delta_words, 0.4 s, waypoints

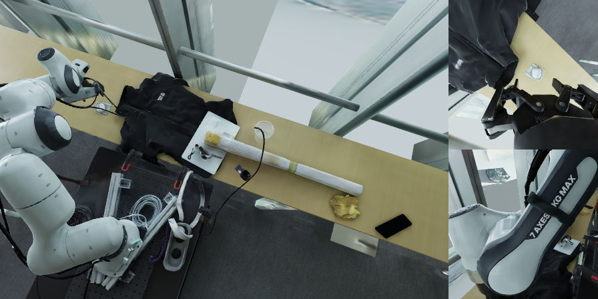R -651 1106 572, 0 100 -1, -95 0 -31, 88. Camera 1270, 0 96 26, 100 0 0

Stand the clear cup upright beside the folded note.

R right 137 down 25 away 19 tipnear 3 ccw 10 tipright 11 close 1
